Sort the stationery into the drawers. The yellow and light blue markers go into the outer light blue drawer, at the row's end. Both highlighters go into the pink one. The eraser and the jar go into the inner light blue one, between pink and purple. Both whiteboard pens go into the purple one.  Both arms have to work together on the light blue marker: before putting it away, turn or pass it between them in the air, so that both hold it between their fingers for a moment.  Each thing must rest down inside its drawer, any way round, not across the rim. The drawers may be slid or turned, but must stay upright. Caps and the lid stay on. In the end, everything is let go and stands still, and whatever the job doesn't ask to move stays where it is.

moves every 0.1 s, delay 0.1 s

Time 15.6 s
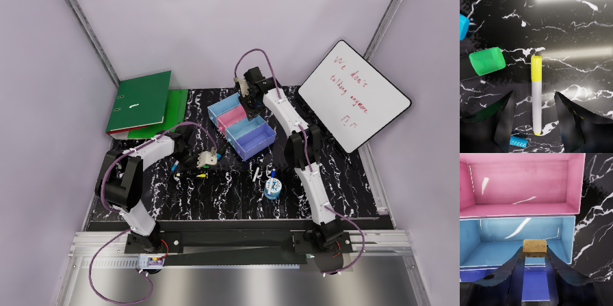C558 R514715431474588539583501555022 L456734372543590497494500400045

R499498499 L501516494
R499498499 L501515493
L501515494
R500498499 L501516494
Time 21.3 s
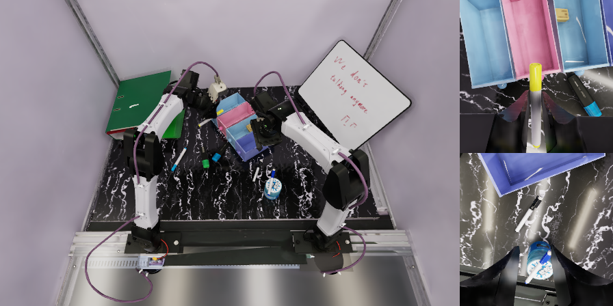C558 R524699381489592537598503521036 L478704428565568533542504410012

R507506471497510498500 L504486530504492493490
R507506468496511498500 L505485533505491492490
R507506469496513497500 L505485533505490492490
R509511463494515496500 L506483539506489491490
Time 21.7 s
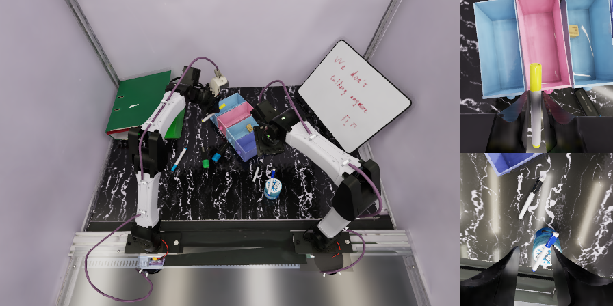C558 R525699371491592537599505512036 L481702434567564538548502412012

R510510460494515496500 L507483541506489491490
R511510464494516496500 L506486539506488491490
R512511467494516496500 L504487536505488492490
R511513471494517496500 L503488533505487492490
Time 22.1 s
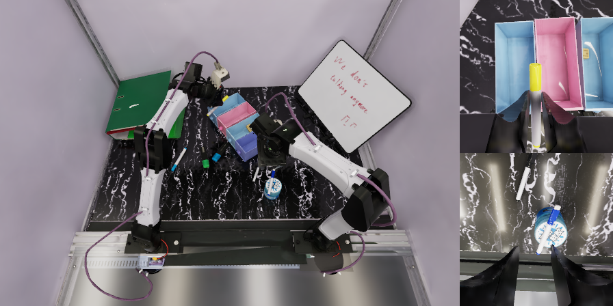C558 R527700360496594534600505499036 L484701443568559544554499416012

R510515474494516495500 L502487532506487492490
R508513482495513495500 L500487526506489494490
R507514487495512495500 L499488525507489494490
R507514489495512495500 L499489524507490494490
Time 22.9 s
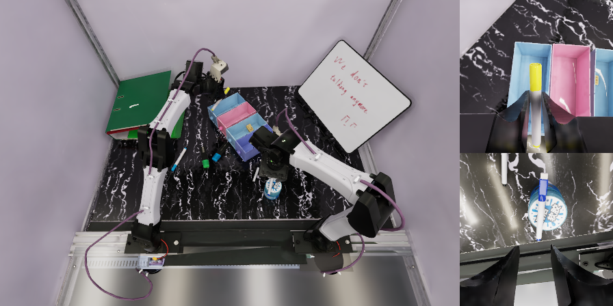C558 R529705351503596528597503478036 L486698451568550554563498423012

R505514498497506495500 L496506513503495499490
R506516498497504495500 L496505512502495499490
R506516499497503495500 L496502510503495499490
R504512501498502495500 L496500510503496499490
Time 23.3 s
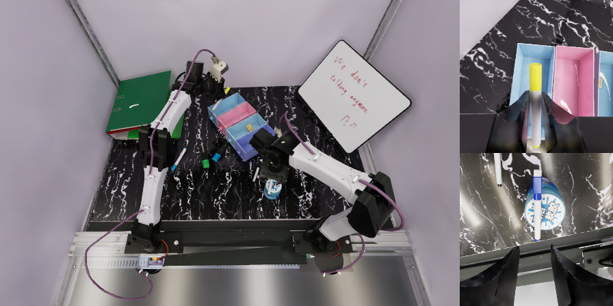C558 R530708350505597526596502473036 L486700452567550554564497423012

R502509503499501496500 L496499510503496500490
R501508504499501496500 L496498509503496500490
R501508504499501496500 L496498509503496500490
R502508503499501496500 L496497509503496500490
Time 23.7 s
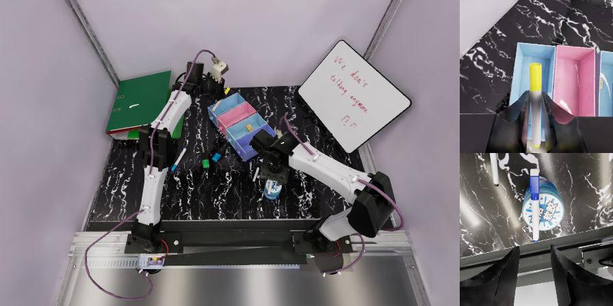C558 R530708350505597526596502473036 L486701452567551554564497423012

R502508503499501496500 L496496509504496500490
R502508503499501496500 L496496509504496500490
R502508503499501496500 L496496509504496499490
R502508503499501496500 L496496509503496499490
R502508503499500496500 L496496509504496499490
R502507502499500497500 L496496509503496500490
R501504501 L496496509503496500490
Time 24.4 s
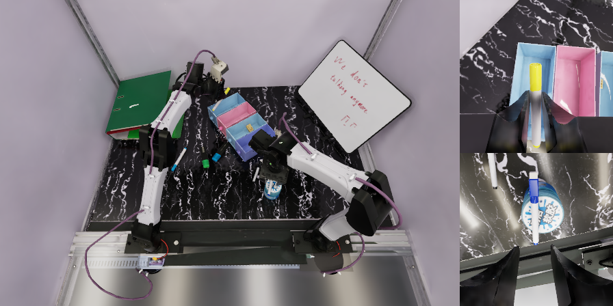C558 R530710351508597525596500472036 L486701453567550554564497424012

L496496508503496500490
L496496508503496500490
L496495508504496499490
L496494508504496499490
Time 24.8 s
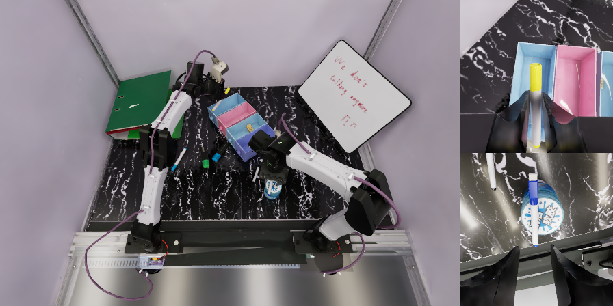C558 R530710351508596525596499472036 L486701453567551554564497424012

L496495508504496500490
L496494508503496500490
L496494508504496500490
L496494508504496499490
L496494508504496499490
L496494508503496499490
L496494508503496500490
L496494508503496500490
L496494508503497500490
R500501498 L498498512504496499490
R500503497499499499500 L500501516505496499490
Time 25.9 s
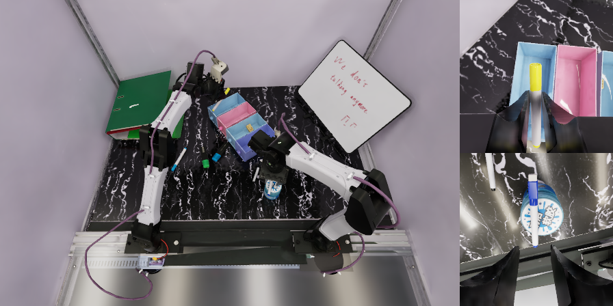C558 R530710351508596525596499472036 L486702453567551554565497424012

R501511497 L505511521505495499490
R501518497 L509518526506495499490
R500523498 L512523526507495499490
R498521501 L514525524507495499490
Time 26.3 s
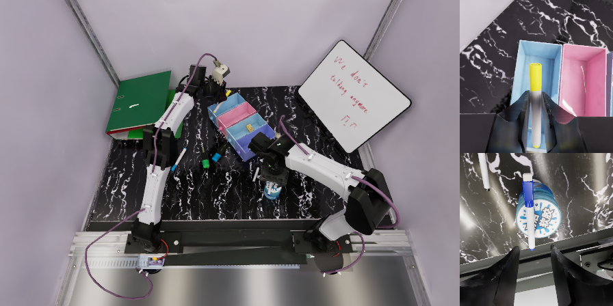C558 R532714349511597523596496472036 L488711456566552554565496424012

R495515504 L514522522507495498490
R495510504502498502500 L514519522508496498490
R495508504502498502500 L511515522507496498490
R497508503 L509511521507496498490
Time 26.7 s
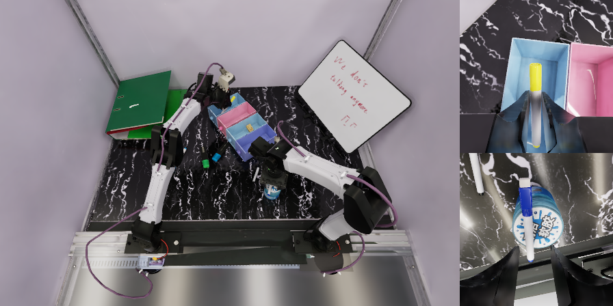C558 R531719350510597524596497472036 L493723458566553554565496424012

R498507502 L506501519508495498490
R498507502 L503496517508495498490
R498506502501499501495 L502497514506496499490
R498507502500499500495 L502499512505496499490
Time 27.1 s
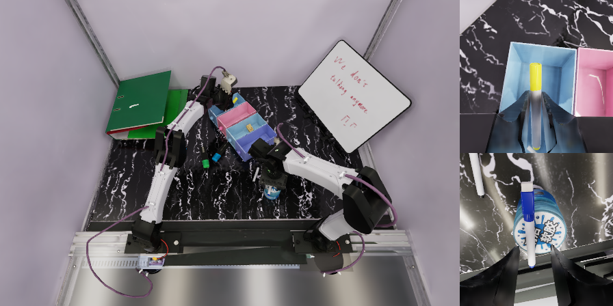C558 R531721350509597524596498472035 L495724461566550556566498425012

R499505501500499500465 L500499511505496499514
R500505500500499500469 L499499510504496499509
R501505499499499499480 L499499509504496499508
R499505499499499500492 L499500508503496499500
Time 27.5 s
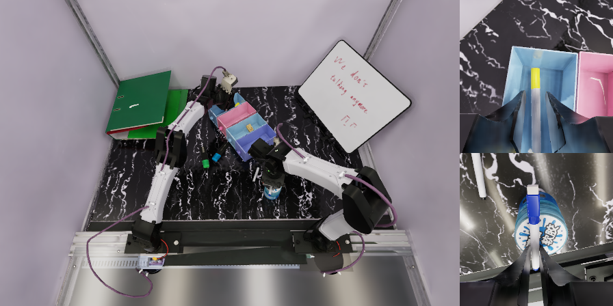C558 R531721351509596525596498473009 L495724461566550557566498425021

R499505499499500500492 L499499508503496499500
R499505499499500500492 L499500508503496499500
R499505499 L499499508503496500500
R499505499 L499499508503496500500
R499505499 L499499508503496500500
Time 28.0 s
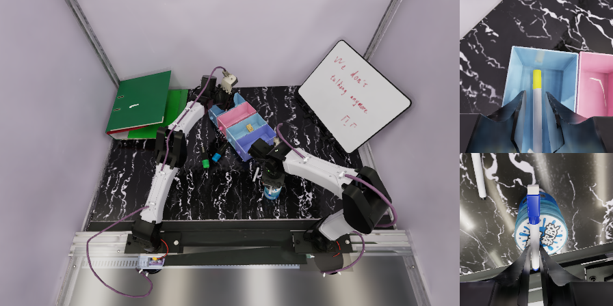C558 R531721351509596525596498473009 L495724461566550557566498425021

R499505499 L496491506503497499500
R499505499 L494483504503497499500
R499496499 L489469500503497499500
R499488499 L483455496503497499500
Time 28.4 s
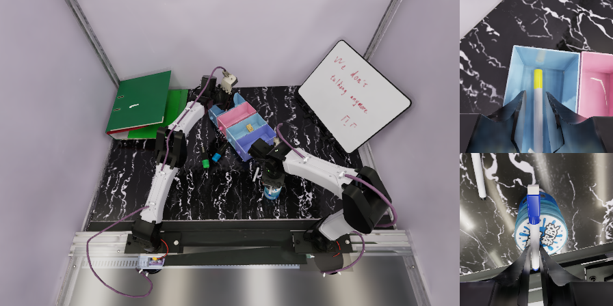C558 R531721351509596525596498473009 L495725462565550557566498425021

R499474499 L478445491501495500500
R499460500 L477434487500493500500
R497456508500504502492 L472438479498488501500
R497460514500507503492 L467450470494484502500
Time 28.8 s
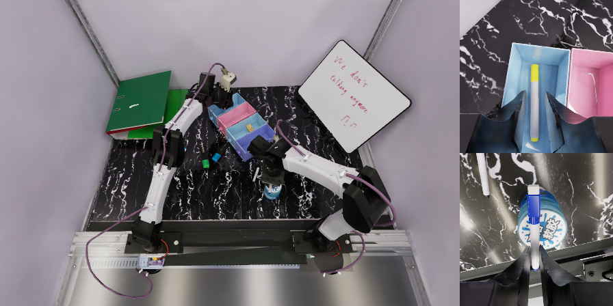C558 R529714352508596526596499473009 L492715457564552557568497427021

R500474510498507502492 L470467475494485502500
R500483515497509502492 L471475474494484502500
R497485520497511503492 L472483472494483503500
R495485519498510504492 L475491473494485503500
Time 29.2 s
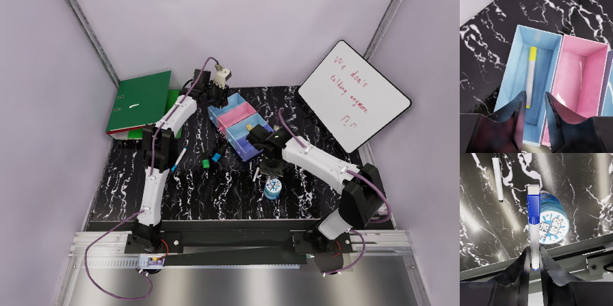C558 R529710358510596525594498467009 L485712448555561558576493436021

R492486523499511506492 L474485472495484503539
R492487524499511506492 L476481470496484502539
R492487520499509506492 L480482473497486502529
R491489524500510506492 L480484469496485502500
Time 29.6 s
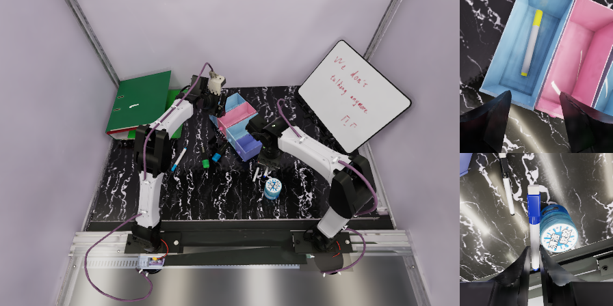C558 R527709366511597524590500457009 L479714438544569557584490447059

R490490525499511507492 L479487468495484502500
R491489522500510507492 L480491471495486502500
R490490526500511507492 L478493468494484503500
R490490527500512507492 L477494467494483503500
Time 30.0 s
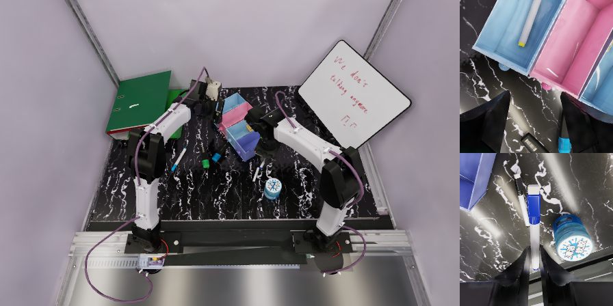C558 R525710373511597522586502450009 L475714430537574556589489456060

R490488523500510507492 L480495471495485503500
R490490526500511507492 L480496469494484503500
R491491527499512507492 L479496470493483504500
R489491533500514507492 L476502465491481505500
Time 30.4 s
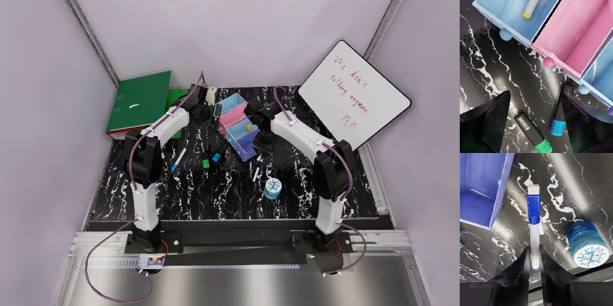C558 R523710382509597522581505442009 L471716421528580553594488468060

R489492535500515508492 L475504463489480505500
R491493530499516507492 L476505466489479505500
R491491527499516508492 L477506468488478506500
R492490524499516508492 L479507472488478506500
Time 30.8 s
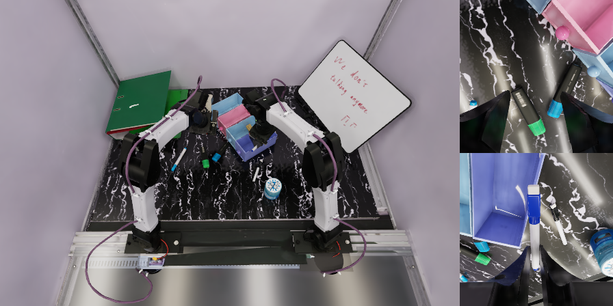C558 R519712394509597522572509431009 L467720412517587546598489485060

R493490520499516508492 L480509473488479507500
R495490512499512506492 L483505481492484505500
R496490510499512506492 L485507486492484506500
R496489509499511506492 L487509490491484506500
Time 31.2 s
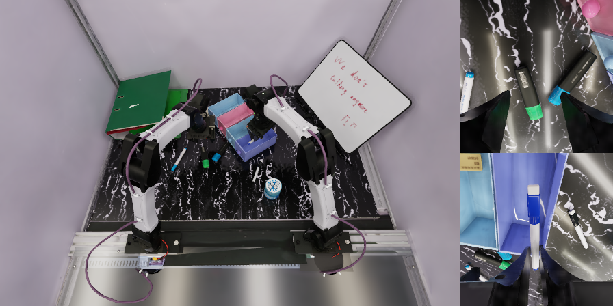C558 R518713400508598521563511423009 L464722405508592538600492500060

R496488508499510506492 L488508493492485506500
R497489508499510506492 L490509495492486506500
R498489506499510506492 L490508495493487506500
R498489506499510506492 L491506497494488506500
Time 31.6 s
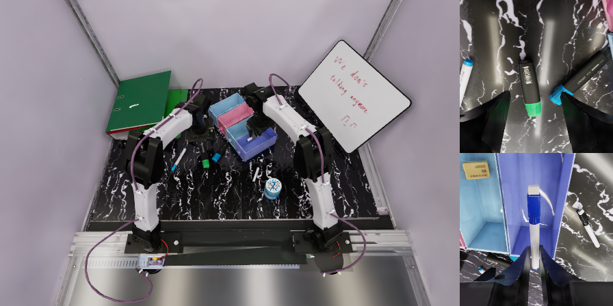C558 R517713403507598520556513418009 L463725404501595530599495512060

R498489506499508505492 L491506498496490505500
R497489507499506505492 L491507498497493505500
R497489506499504504492 L491505499498495505500
R498489503499503504492 L492503501500496504500
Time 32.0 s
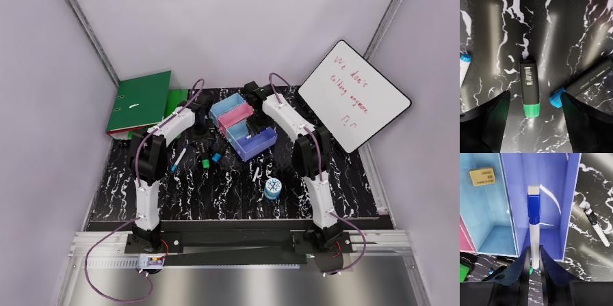C558 R516713406506598520552514416009 L463728403498597525598497518060

R500488500499502503492 L492500501501496504500
R501488498499502503492 L492498501501497504500
R500487498499502503492 L492498501501497504500
R500488499499502503492 L492498501501497504500
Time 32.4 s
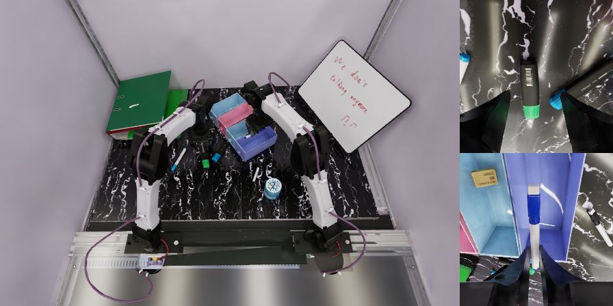C558 R516714406507598520551514415009 L463729403498597524598498519060

R500488499499502503492 L492498501501497504500
R500488499499501503492 L492498501501498504500
R500489498499501503492 L492498501501498504500
R500488498500501503492 L492498502502498504500
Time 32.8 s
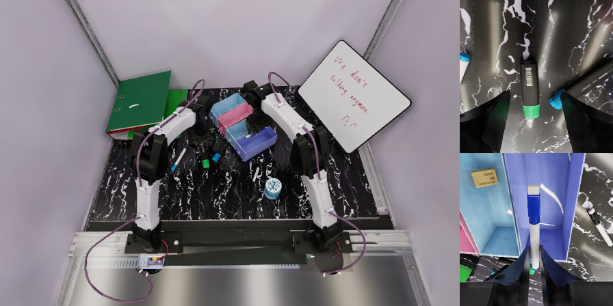C558 R516713406507598519551513415009 L463729403498597524598498519060

R500488498500501503492 L492498501501498504500
R500488498500501503492 L492498501501498504500
R501488498500501503492 L492498501501498504500
R500488498500501503492 L492498501501498504500
R500488498500501503492 L492498501501498504500
R500488498500501503492 L493498501501498503500
R500488498500501503492 L495498501501498502500
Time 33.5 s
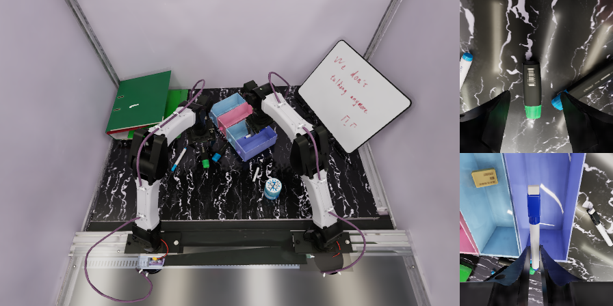C558 R516713406507598519551513415009 L462729403495597524598500520060

R500488498500501503492 L497498501
R501488498500501503492 L498498501
R501488499500501503492 L498498501
R500489500 L498498501
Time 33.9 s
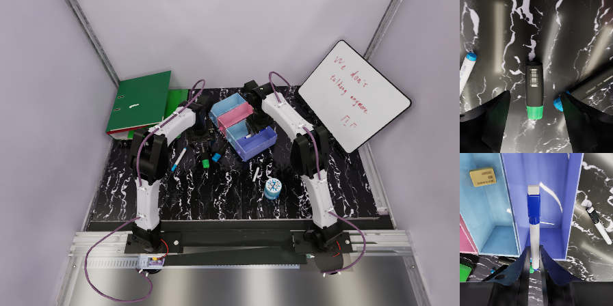C558 R516713406506598518550512415009 L461729403494597525598501521060

R499490500 L499498501
R499491500 L499498501
R499492500 L499498501
R499491500
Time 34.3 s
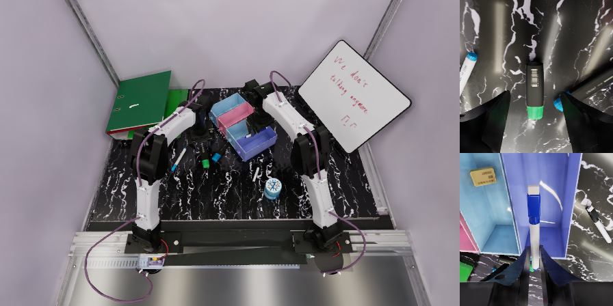C558 R516712406505598518550513414009 L461729403494597525598501521060

R499492500
R498493501 L500500499
R497494503501500503492 L500503497
R497502504501499504492 L499510497
R496510505501499504492 L498518497
R497524505501499503492 L497524497
R497534504501499503492 L498526498
R496536504502499503492 L499521500
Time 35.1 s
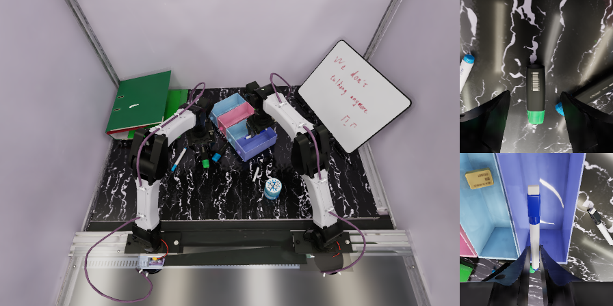C558 R516719405504599514549511414009 L461732403494597525598501521060

R495532507504499503492 L499519501
R494524510506499504492 L498519500
R494519510506499504492 L498521498
R495513509506499503492 L497522496
